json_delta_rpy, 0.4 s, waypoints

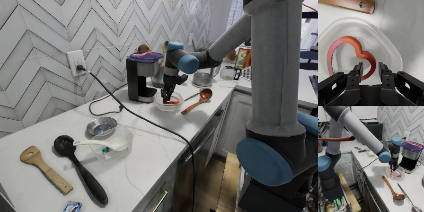R 556 -144 58, 9 1 -100, -7 100 0, 30. Camera 143 507 472, 50 -70 -52, -80 -60 3

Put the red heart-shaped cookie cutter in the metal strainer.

{"arm": {"position": {"x": 0.2, "y": 2.3, "z": -15.8}, "rotation": {"roll": 0.0, "pitch": 0.2, "yaw": 0.2}, "grip": 0.32}}
